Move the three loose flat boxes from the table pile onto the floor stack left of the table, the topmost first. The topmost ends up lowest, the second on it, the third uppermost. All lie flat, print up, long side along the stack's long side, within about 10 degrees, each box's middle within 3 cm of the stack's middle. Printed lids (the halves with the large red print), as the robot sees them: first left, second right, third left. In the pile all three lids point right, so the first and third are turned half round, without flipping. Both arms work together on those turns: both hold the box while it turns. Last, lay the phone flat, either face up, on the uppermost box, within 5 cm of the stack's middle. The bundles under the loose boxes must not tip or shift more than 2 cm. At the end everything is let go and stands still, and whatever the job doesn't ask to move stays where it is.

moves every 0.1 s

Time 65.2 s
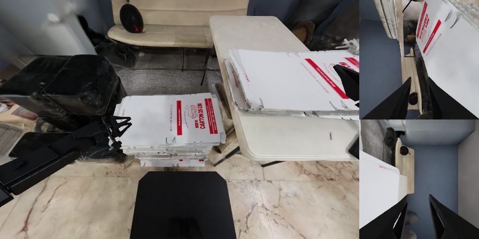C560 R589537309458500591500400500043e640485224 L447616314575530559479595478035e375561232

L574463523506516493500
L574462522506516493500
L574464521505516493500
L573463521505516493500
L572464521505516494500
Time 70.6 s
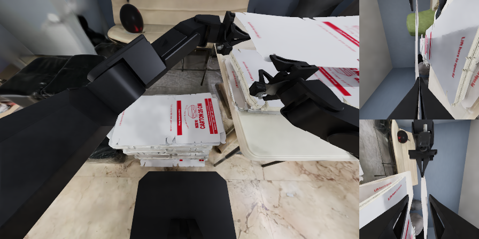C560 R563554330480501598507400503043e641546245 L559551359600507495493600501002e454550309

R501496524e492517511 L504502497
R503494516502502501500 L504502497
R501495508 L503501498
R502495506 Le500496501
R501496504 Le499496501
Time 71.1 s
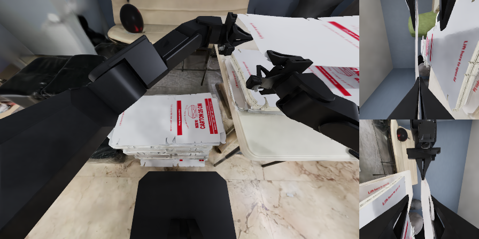C560 R563554334482501598507400502043e639549247 L561551357600506493494600499002e455550309

R501496504 L498503502
R501496504 L497498504
R501496504 L497497503
R501496503 L498497502
R500498501 L499499501
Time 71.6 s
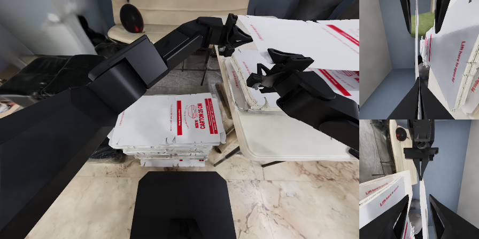C560 R564553335482500598507400502043e639549247 L561551357600507493493600500002e455550309

hold
hold
hold
hold
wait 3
R503501498
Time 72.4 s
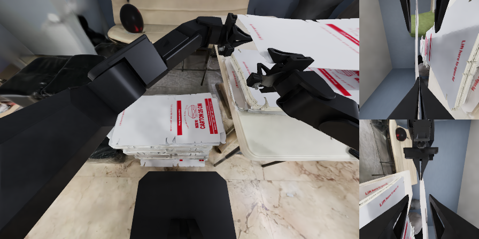C560 R564553335482500598508400501043e639549247 L561551357600507493493600500002e454549309

R505501495
R505502495499500500460
R504505496499500499460
R503505497499500499473
R502506497499500499493
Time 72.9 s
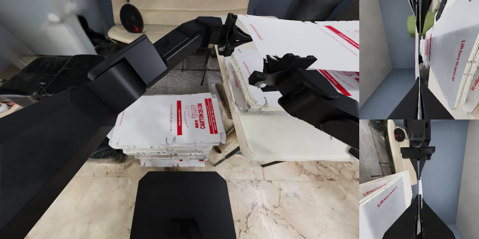C560 R564552335482499598509400500002e640549247 L561551357600507493493600500002e454549309

R502505497
R502505497
R502505497
R501504498 L498499501
R500503500499499499499 L496499502500498500498
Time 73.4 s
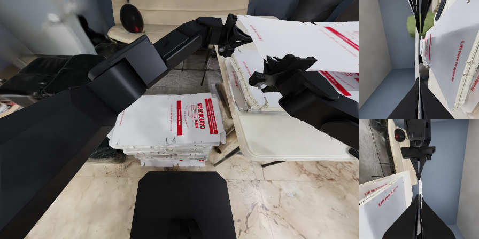C560 R564552335482499598509400501002e640548246 L561552357600507493493600500002e454550309

R496503503499494499499 L489499505500494500498
R493503507500490499499 L482499508500490499498
R490503508499486500499 L473501507499485499498
R488504509498482500499 L468499505499481499498
R487501504500479499499 L466496497501479498499
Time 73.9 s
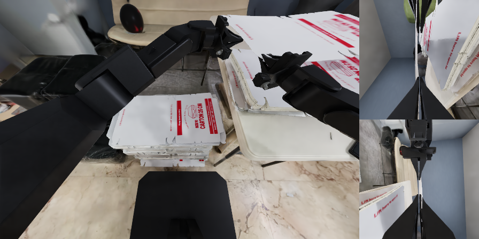C560 R561552338458499591508400503002e641546246 L552552359598509518492600498002e443556305

R488500501500477499499 L465496492501477498499
R490502495499476500499 L467498483501476498499
R491503491499477500499 L469498477501477499499
R492504486499477499499 L471498470501477499499e481529476
R492502483500477499499 L473496465501477498498
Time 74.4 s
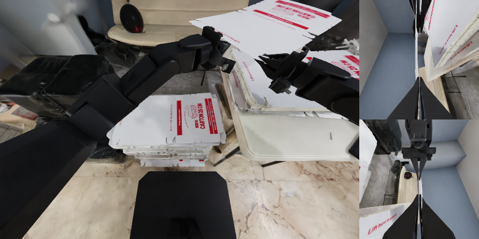C560 R555552333423499563506400506002e642541245 L539552349580508559494600495002e433571294

R493502479500477500499 L475498459501477499499
R493503476499477500499 L476497455501477498499
R493502473499478499499 L479496450501477498499
R492499470500478499499 L480494446501477498499
R491499470500479499499 L481494446501479497499
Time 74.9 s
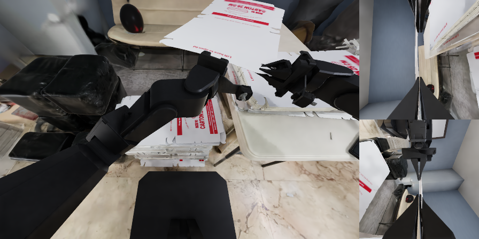C560 R550552318403499524503400508002e643539245 L528552325547509588495600493002e440588282

R490500469500480499499 L483496446502480497499
R490500475501485500499 L485497455502485498499
R491500481501489500499e499505501 L488497464500489498499
R494500490501494499499 L492498478500493499499
R497499496501497500499 L494497488501496498499
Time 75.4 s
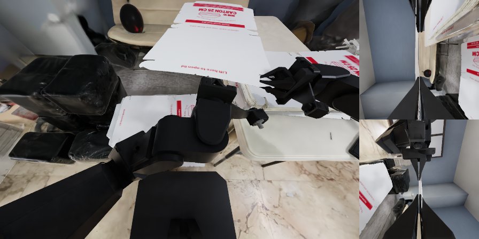C560 R546552306400499501501400510002e643539246 L523552308527508596498600492002e453598270

L495498494501501499540e504509487
L492497497501502499540e498508488
R499500502 L482500500499508497540
R499500502 L476501503499516498521
L455501511501517500508
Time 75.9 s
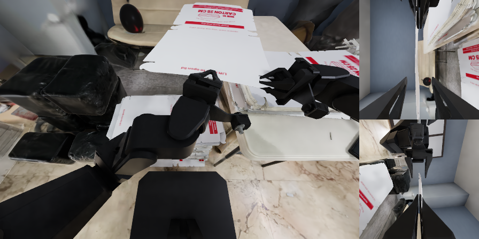C560 R546553306400499501501401510002e643539246 L517552308547509588499600491052e438596267

L451496513502522499500
L444498517503522500500
L441503520502521501500
L440511527499520502500e415441461
L437516534497518503500e437445464
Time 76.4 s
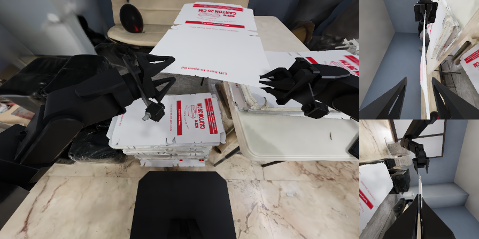C560 R546553306400499501501400510002e643539246 L493548312585501553501600496052e390573256

L443521543496517504500
L451518550497515501500
L472514562498513500500
L487514570498512501500
L506512573497513499500
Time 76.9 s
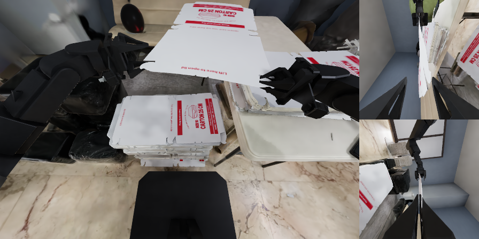C560 R546553306400499501501400510002e643539246 L478551335598503519498600496052e387561263

L514515575496512499500
L517516574495512499500
L517517574496511500500
L516517565495508501500
L514517556494505501500
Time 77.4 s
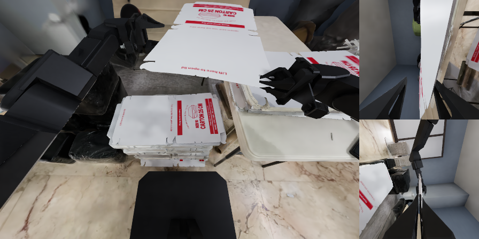C560 R546553306400499501501400510002e643539246 L487552365600500493500600496052e410555293

L508516536496503502500
L504515522495499502500
L502513508497500502500
L501512503e503496503
L504509500e502497502
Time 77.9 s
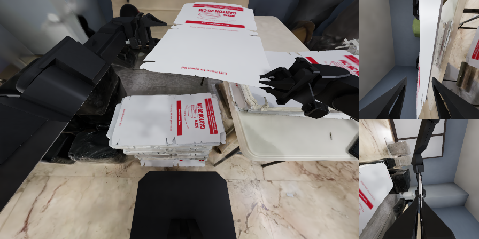C560 R546553306400499501501400510002e643539246 L488555373600500491500600493052e419549300

L504506499
L503505499
L503505499
L501505500
L501505500
L501504500
L502503500
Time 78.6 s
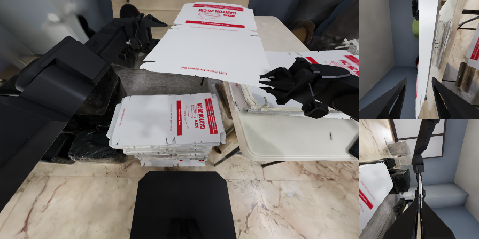C560 R546553306400499501501400510002e643539246 L488556373600501491499600493053e419549301

L502502499
L502502499
L502501499
L501501499
L501501499
L502501499
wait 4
L502505500
L503510499
L503509499499500500460
L500509499498499500460
L498506500499499500462
L497504500500500500483
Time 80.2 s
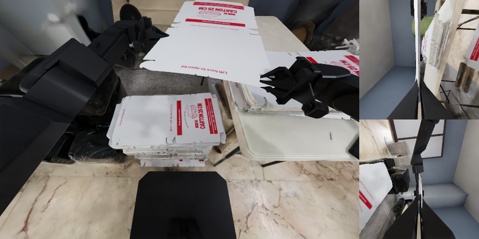C560 R546552306400499501501400509002e643539246 L490557373600501491499600493002e419550300

L497503501
L498502501
L498502501
R501502501 L497502499
R502502501 L496502498500498500498
R506503504501500499499 L491501492501494500498
R509503507 L485499485502491500498e464509477
R514503514502499499499 L476498473503487499498e449515462
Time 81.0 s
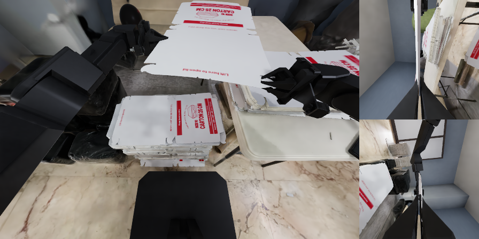C560 R548554307400500498500400509002e642540247 L488559370600501503499600493002e412554294

R519504521503499498499 L470498466504482500498
R521504530505500498499 L468497456505479499498
R521503533505499498499 L470496451505478499498
R517500538506500498499 L474495448505478498498
R515499540506501498499 L479496446505478498498
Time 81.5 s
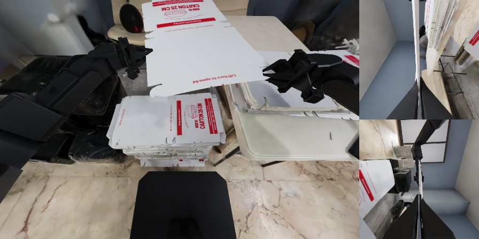C560 R555556319400504492496400501002e639544254 L475560352589498546502600501002e389563266

R509497541505500499499 L484500444504478498498
R505497542505500499499 L487500443504479498498
R498494542506500499499 L491502442504479498498
R494492541505500499499 L494501443504479497498
R486488539506500499499 L497502443503480497498
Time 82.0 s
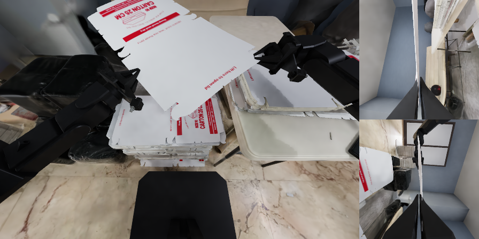C560 R552555336401508487493401492002e630547269 L467562328556489582505599510002e381568239

R480487538506500499499 L499502444503480496498
R471485534505499499499 L500502444503480495498
R466483533505500499499 L502504446501480494498
R459480527506499499499 L502503448501480492498
R453480523506499499499e471485534 L502503448501480492498
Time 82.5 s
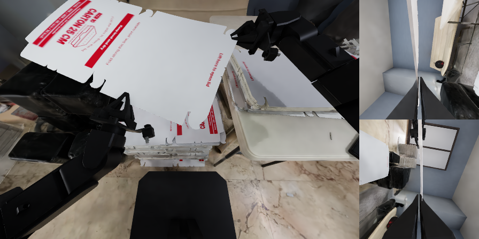C560 R533547350402511484492402481002e616546286 L462563303513478597504597522003e387580219

R449480516505499500499e472484531 L502504452500481492498
R449482510504498499499 L502504457500483492498
R457486505503498499499 L500504468500488494498
R466487503503499500499 L500505476499492495498
R481492501 L500503486499495498498
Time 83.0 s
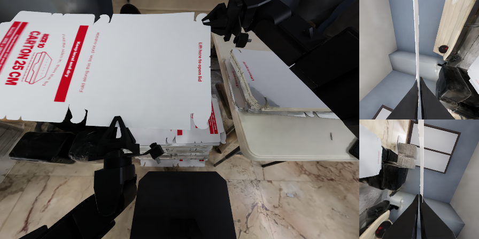C560 R512541352403512481493403475002e605542297 L461563286485474595506596527002e400589203

R490495502 L502504493498498498498
R498496502502500499540 L502502497
R501496502502500499540 L501502498
R509497503501500499532 L501501499
R517499504500501499511
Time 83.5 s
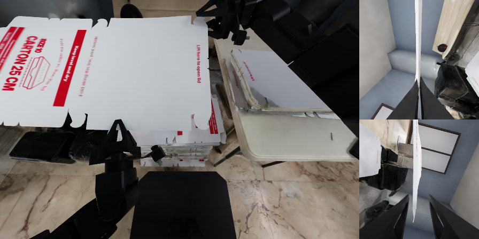C560 R511539353403513481492404474042e605541297 L461564285484475596507596526002e402590201

R533496506500503501500 L501502500
R547494506499505501500 L502503501499500500498
R560493501496515504540 L509512507496500500498
R561494492494521507540 L516519513494500499498
R555501470491524509540 L526532523491500499498
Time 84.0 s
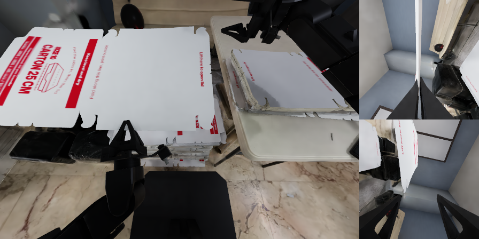C560 R535536355400504506495402483083e620541283 L466570288484482597507598519002e408595202

R547504461489530511522 L532539529490500500498
R542503449490530510510 L536546531489500500498
R540500446489531510500 L538551532488500499498
R537498446489531511500 L536556528489500500498
R535500446489530511500 L533559524491500501498
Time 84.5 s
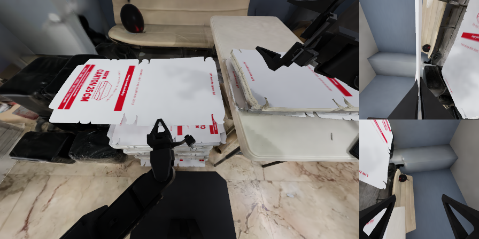C560 R561536338427491568515401503099e643536246 L483593301484500599508600501002e427606210

R534503448488530511500 L527566515493500501498
R534504450487531510500 L524570510496500501498
R533505451486531511500 L523574505496500503498
R532505452485530512500 L523573504497500504498
R533516455483528515500 L526565503498501503498
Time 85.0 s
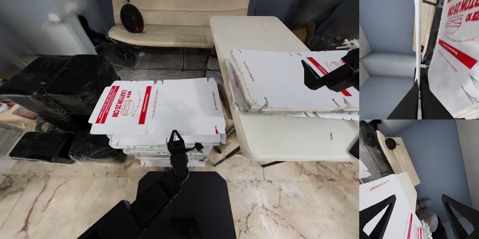C560 R586535317487496599542409502099e647509228 L495624304483504598510599498002e439610214

R537520459484528517500 L528561503498501504498
R544528466483528521500 L527555503498500503498
R548531471485526524500 L525552504498500503498
R553534474486526525500 L518543503498501503498
R554533475487526525500 L512537503498501503498
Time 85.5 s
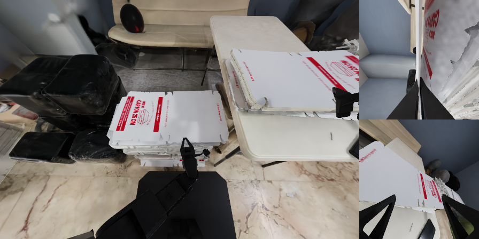C560 R613550302534529589577437491099e644497227 L507646304484505599509600496002e453612222

R554524476491526524500 L504525503e509500522
R555517479493527524500 L503517504e505500520
R559516480493528524500 L501506505
R567518481494530523500 L498504505
R573519479493531522500 L498502504
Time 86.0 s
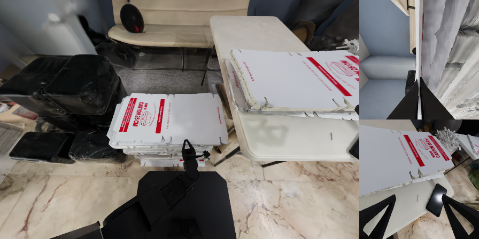C560 R639565292546566560588477458099e642492210 L508652304485505599507600496002e456612227

R574523477491531523500 L498502504
R574522476491532522500 L498501504
R573522476491532521500 L499501504e497500511
R560519480493526517500 L499501503e497500511
R550516484495521514500 L499501503
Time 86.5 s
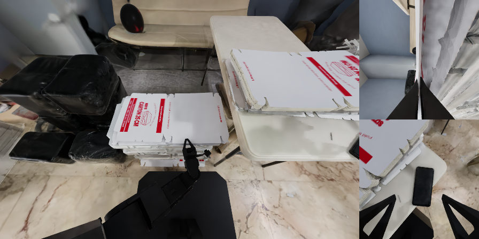C560 R668575282535590526564498423099e642493205 L510651305484505599508600496002e456612229

R528513491497513510500 L495503500
R518507494499508504500 L496502499
R506504495499503502500 L497502499
R501504497 L498501500
R500504497
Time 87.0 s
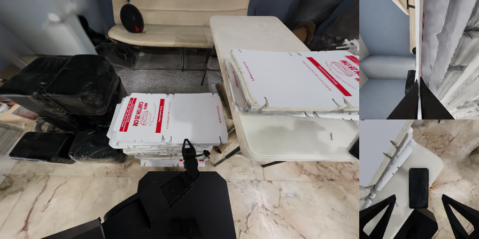C560 R674577280531592522558500418099e642495207 L509652305484505599507600496002e456612230

R500504497
R500504497
R500504497
R500503498
R500502499
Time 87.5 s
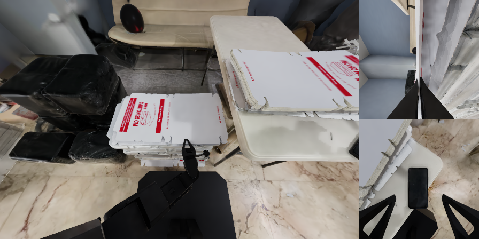C560 R674578280531593522557500418099e642495207 L509652305484505599508600496002e455611230

hold
hold
hold
L500500500498500500522
L500500500496500499522
L500496499491500497516
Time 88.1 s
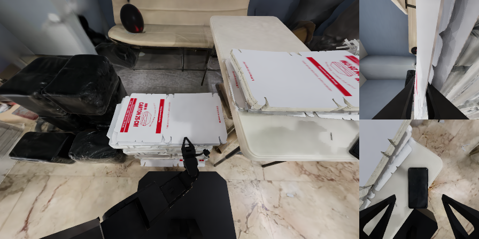C560 R674578280531593522557500418099e642495207 L508652306484510598508599491022e454611229

L500496497484499497500
L500491493483499496500
L500489493482499494500
L502490486488499495500e489500488
L502489482494499496500e492500488
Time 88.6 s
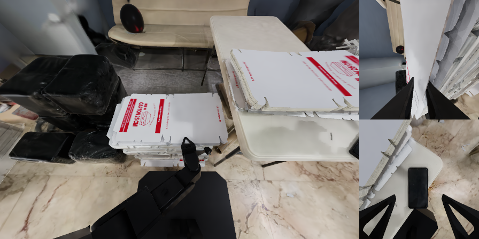C560 R674578280531593522557500418099e642495207 L508650303484537591512593464023e449611224

L506498475496501498500
L506500469
L506502475
L504500485
L501499494
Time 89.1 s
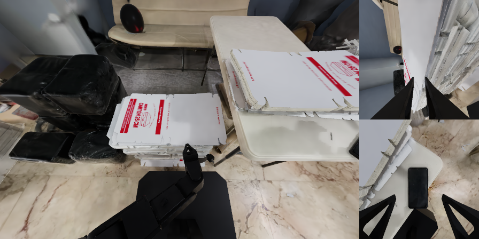C560 R674578280531593522557500418099e642495207 L510650295485540590514591462023e448611219

L501500495
L501501495
L501501495
L501501495
L501501495
L501501496
